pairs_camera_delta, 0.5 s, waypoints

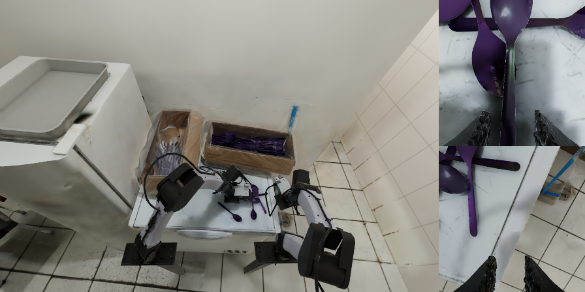R 287 264 864, -11 41 91, 94 -25 23, 24. L 96 277 954, 48 58 66, -8 78 -63, 35. Camera 940, 3 -62 -79

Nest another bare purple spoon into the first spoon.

R: position x=+0 y=+0 z=+0 grip=+1 | L: position x=+3 y=-3 z=-1 rotation rx=+0.3 ry=+0.3 rz=-0.2 grip=-3
